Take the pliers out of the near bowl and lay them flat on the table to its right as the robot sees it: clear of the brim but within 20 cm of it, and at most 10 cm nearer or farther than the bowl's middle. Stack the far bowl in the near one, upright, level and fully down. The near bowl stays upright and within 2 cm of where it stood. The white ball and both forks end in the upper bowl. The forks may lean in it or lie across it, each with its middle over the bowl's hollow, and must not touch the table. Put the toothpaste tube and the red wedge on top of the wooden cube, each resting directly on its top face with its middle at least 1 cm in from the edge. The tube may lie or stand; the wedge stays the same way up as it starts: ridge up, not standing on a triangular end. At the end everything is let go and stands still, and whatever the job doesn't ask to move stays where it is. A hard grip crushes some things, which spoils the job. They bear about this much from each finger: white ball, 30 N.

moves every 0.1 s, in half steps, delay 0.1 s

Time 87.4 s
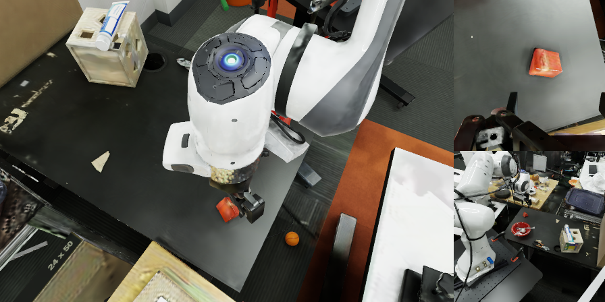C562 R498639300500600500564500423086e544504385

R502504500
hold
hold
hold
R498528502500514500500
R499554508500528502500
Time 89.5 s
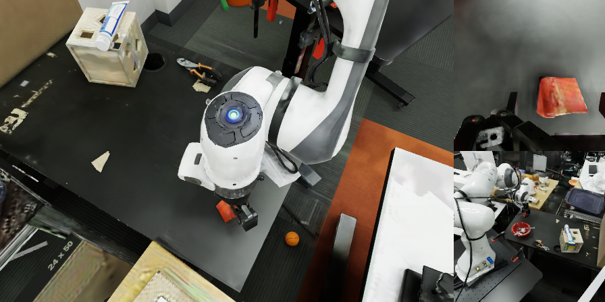C562 R501663303501600501550500414086e543522382

R488516485
R488514487
R488514487
R491514489
R491514491
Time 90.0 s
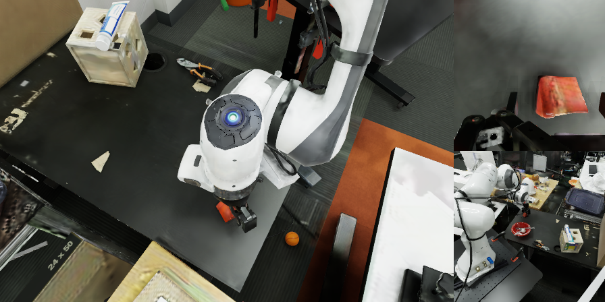C562 R500664303501600501550500414086e543524382

R493510493
R495506495
R498500496
hold
hold
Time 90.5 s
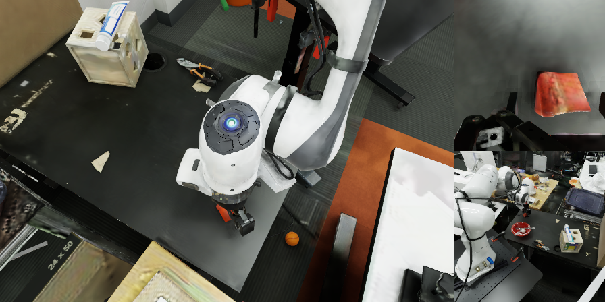C562 R499665301500600500550500413086e543527382

R502496504
R502498504
R502498504
R502498504
R502498504
R502498504
R502498504
R503498506
R503498506
R503498506
R502498504
R502498504
R502498504
R502498502
R500496502
R500496500
R500496500
R500496500500500500460
R500498502500500500460
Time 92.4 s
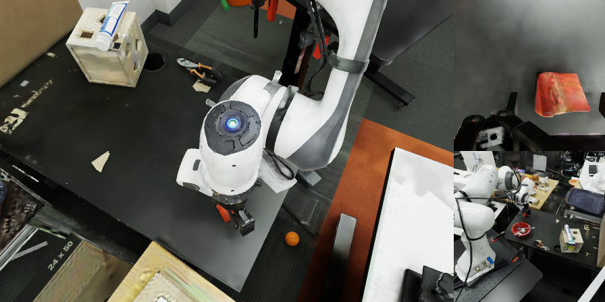C562 R499665302500600500550500414083e543526382

R500498502500500500460
R500500502500500500460
R500500500500500500460
R500500498500500500460
R500502498500500500460
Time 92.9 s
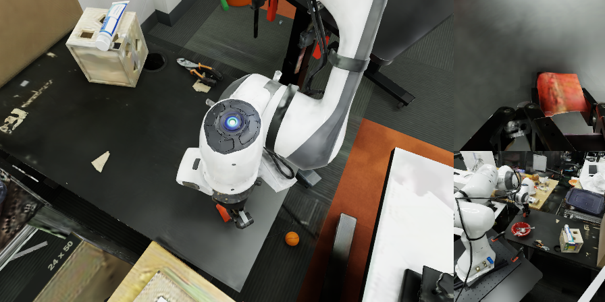C562 R499665302500600501550500413045e543526382

R500504500500500500460
R500502500500500500460
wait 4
R498456500
R496408502
R481376526500502500490
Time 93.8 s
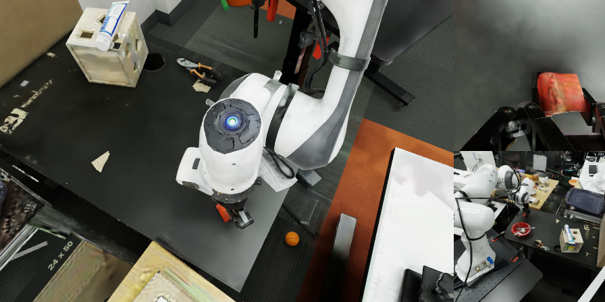C562 R498662301500600500550500413044e543522383

R466358554500504500490
R457384580502504498490
R457416594502504496490
R457446598502504496490
R471470576
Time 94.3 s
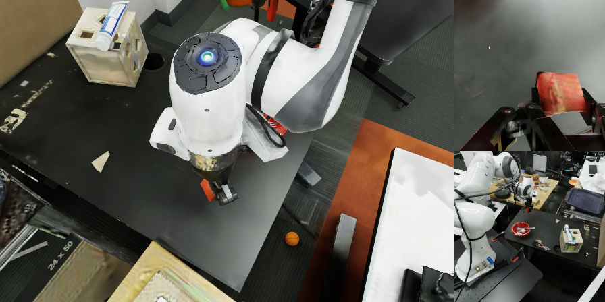C562 R490644309499600501546501411044e542506385

R470474566
R465474563496500500490
R456468566494502501490
R462472551
R460468553
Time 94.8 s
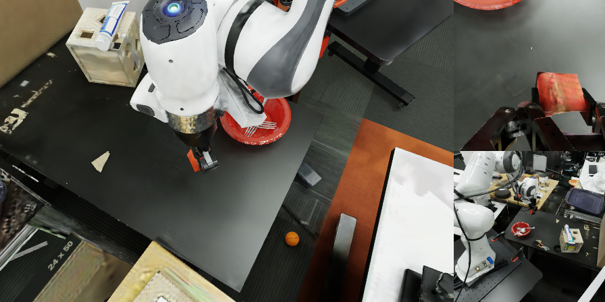C562 R482640325500600503542503409044e538497391

R457468558494500501490
R451466564
R462470551
R460470551494500501490
R458468553494500501490
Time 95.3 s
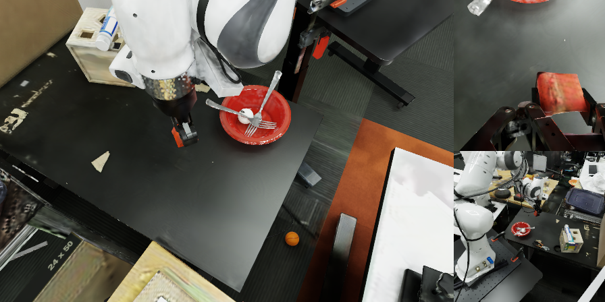C562 R474636335500600503540502408044e534492395

R451466560494502501490
R459470547
R456470550
R454468554494500503490
R449466561
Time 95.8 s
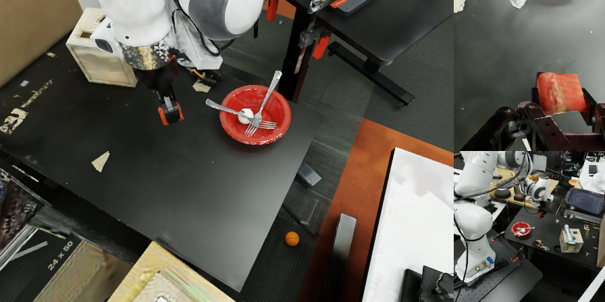C562 R466632346501600502537502407044e531487400

R459472547494500503490
R456470550
R454470552494500501490
R447468561494500503490
R457472547
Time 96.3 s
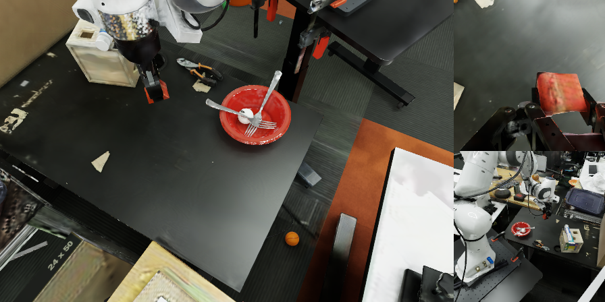C562 R457628359501600502533502406044e528483406

R456470550496500500490
R454468552496500500490
R449466561496500500490
R459472547
R460470551496500498490
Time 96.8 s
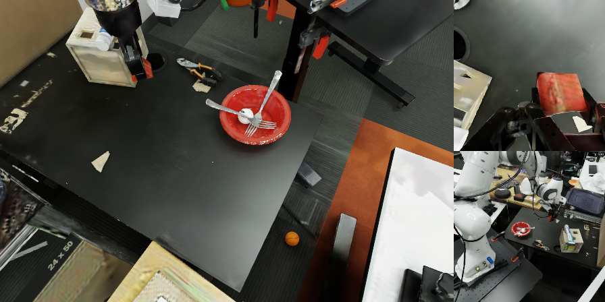C562 R449624369500600502530502405044e525481411

R456468554496500498490
R451466562496500500490
R460470549
R458470551498500500490
R456470552
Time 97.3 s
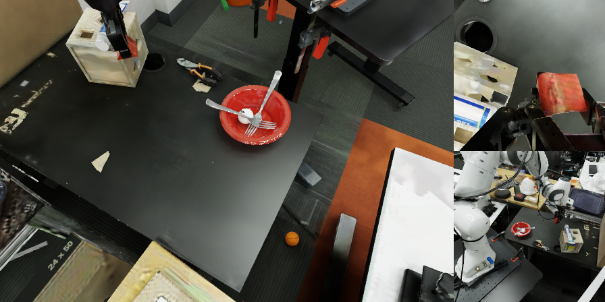C562 R441620380500600501527501404044e522479416

R449466559498500498490
R455472546
R449470548496500500490
R444470549
R438468556496500500490
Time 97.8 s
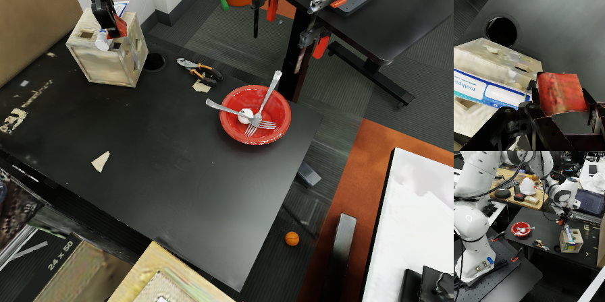C562 R434616392500600502524502403044e520477421

R447472543
R443470545496500500490
R442470549
R434468556496500500490
R445474545
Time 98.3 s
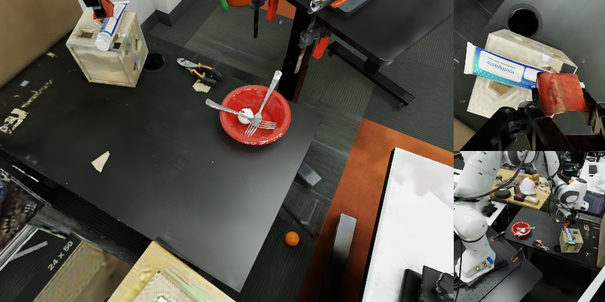C562 R426612403500600501520501402044e518477425

R441480547498500500490
R438484552498500500490
R431488559498502500490
R439496546
R440528539
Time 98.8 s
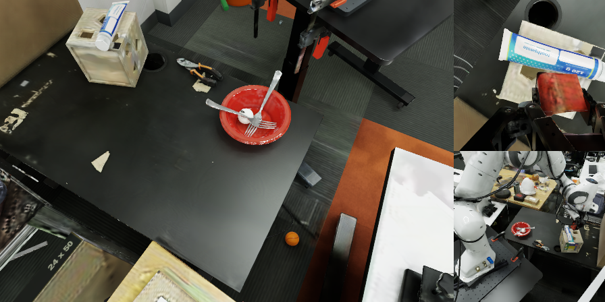C562 R418607415501600501516501401044e515477430

R444556533
R445576531
R450566520498496502490
R455564510497496504490
R459558497497496506490
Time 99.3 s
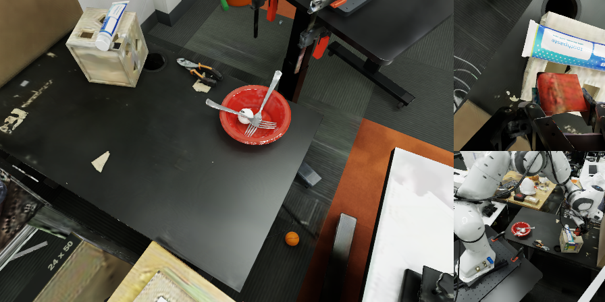C562 R413616423503600502515501401044e510484431

R463554490497494506490
R465548490497494506490
R465542492497494506490
R465536494495494507490
R465532494495496507490
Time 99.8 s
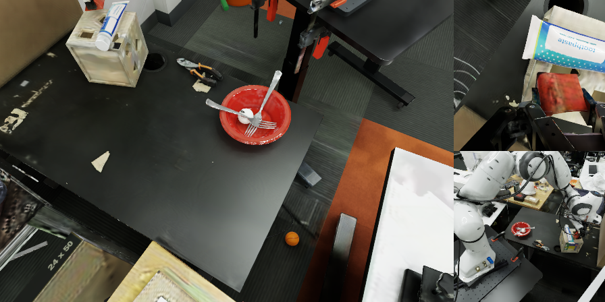C562 R413623423503600502515502401044e507489431

R465530494495496507490
R467528494497494506490
R467530494497494506490
R469524494497494506490
R469520494497494506490
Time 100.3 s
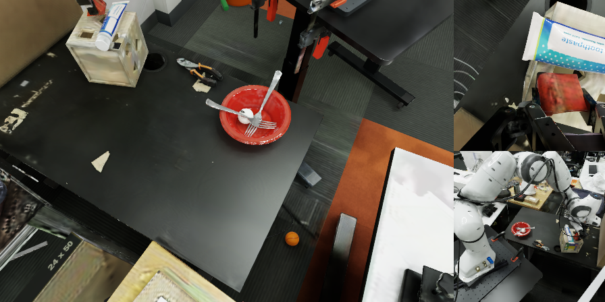C562 R413627423503600502515501401044e506491431

R469514494495496507490
R469510494495496507490
R469508494495496507490
R471508493497494506490
R475510497497496504490
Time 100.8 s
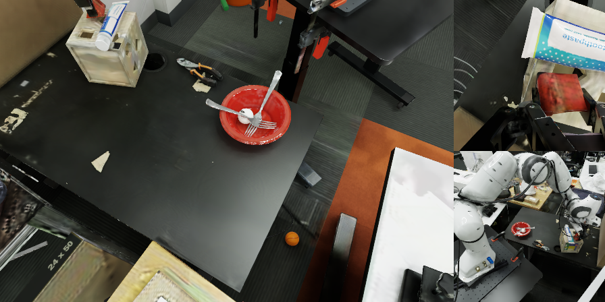C562 R411628422502600501515501401044e505492431

R484508498
R490506499
R496502498
hold
R502498498
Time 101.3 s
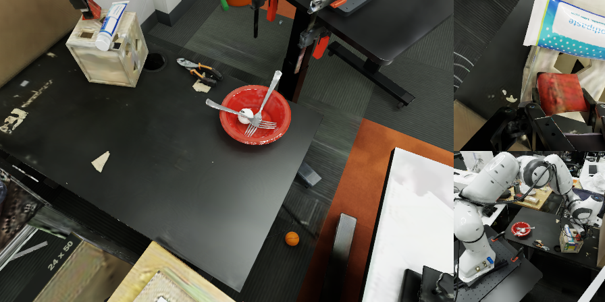C562 R408629422500600500517500401044e504495432

R504498500
R504498500
R504498502
R504498502
R504498502
R504498502
R504498502
R504498502
R504498502
R504498502
R504498502
R504498502
R504498502
R504498500
R502498500500500500530
R502496500500500500530
R502496500500500500530
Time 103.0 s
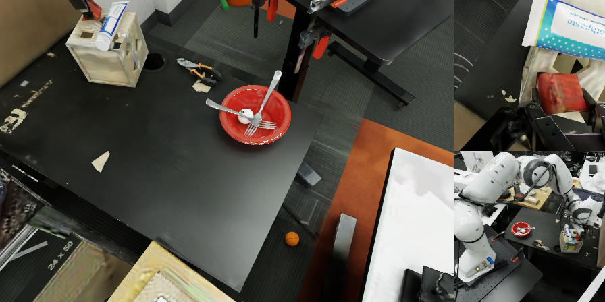C562 R408629422500600500517500401048e504495432

R502496500500500500522
R502496500500500500513
hold
hold
hold
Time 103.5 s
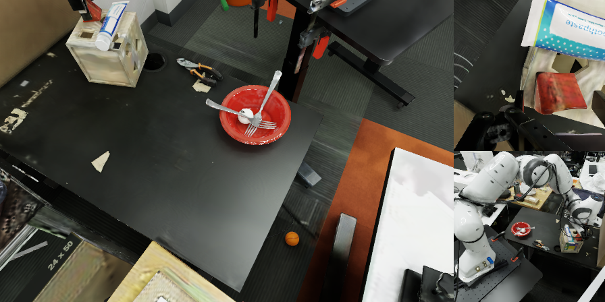C562 R409629422500600500517500401074e504494432

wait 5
R498468500
R498434500
R500404500
R508386499
R512382501
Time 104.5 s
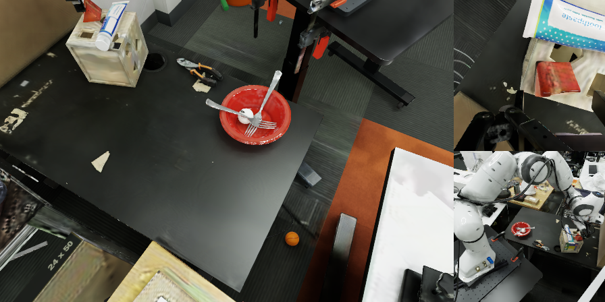C562 R407621422499600499516500401074e506490432

R517384504
R517422506
R515458508505500495500
R513488508505500495500
R511504509506500497500
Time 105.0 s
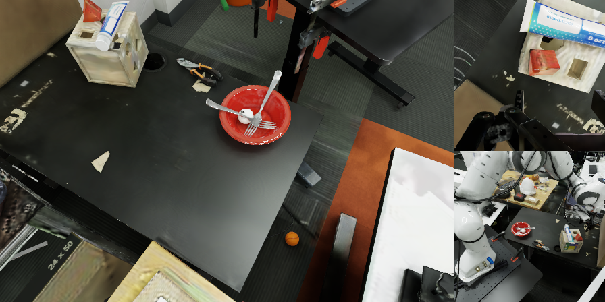C562 R407603421499600497517498401074e512480434

R507508509506500497500
R503504508506500497500
R499500506
hold
hold
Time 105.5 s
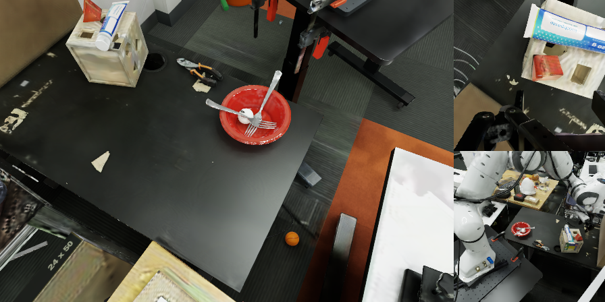C562 R409604422500600500517500401074e512479434

hold
R496498497
R496498497
R496500498
hold
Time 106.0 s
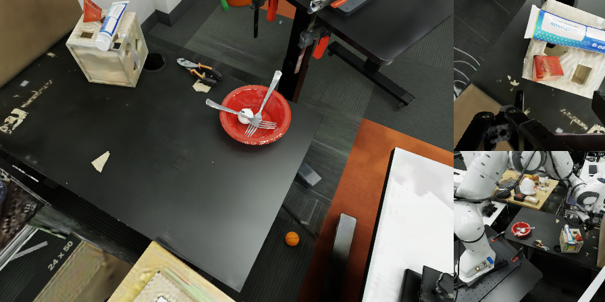C562 R409603422500600500517500401074e512479434

hold
R498504500
R498504500
R498504500
R498504500
R498504500
R498504500
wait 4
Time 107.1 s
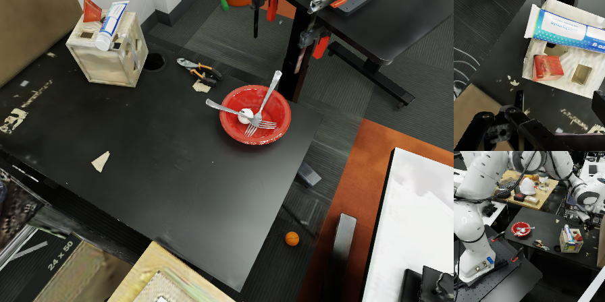C562 R409604422501600500517500401074e511480434

hold
hold
hold
hold
hold
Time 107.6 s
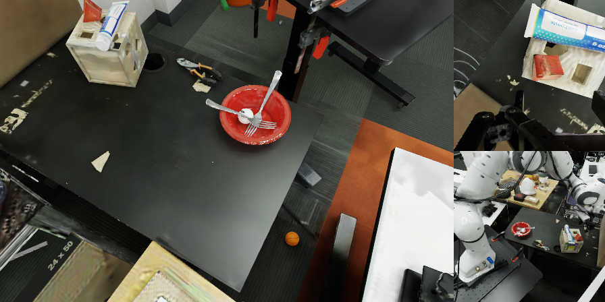C562 R409604422501600500517500401074e511480434

hold
hold
hold
hold
hold
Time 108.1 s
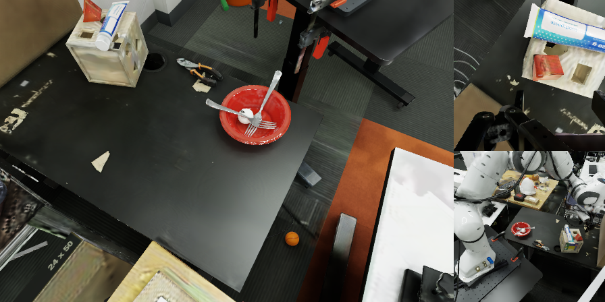C562 R409604422501600500517500401074e511480434

done
